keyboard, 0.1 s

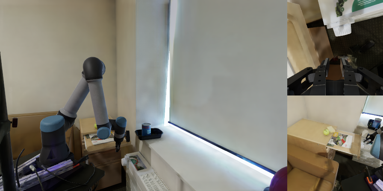R -207 564 1064, -19 91 38, 15 41 -90, 25. Camera 531, 0 13 99, 100 -1 0

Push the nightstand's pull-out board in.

> a2 w6 x25
